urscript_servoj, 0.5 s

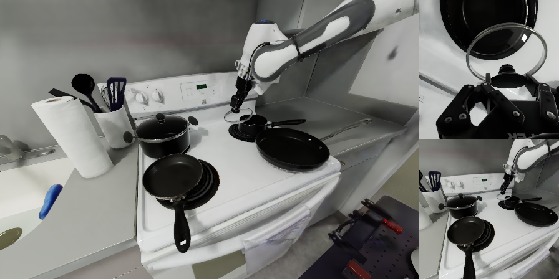R joints -10 23 24 -97 -20 137 -4, 735 126 144, 35 -2 -94, -41 89 -17, 63. Camera 185 567 407, 75 -38 -55, -48 -88 -4
servoj([-0.1693, 0.4078, 0.4122, -1.6843, -0.3570, 2.3960, -0.0721])
rq_move(75)

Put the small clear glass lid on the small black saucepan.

servoj([-0.4364, 0.2270, 0.5323, -1.9730, 0.0516, 2.6015, -0.4729])
rq_move(190)
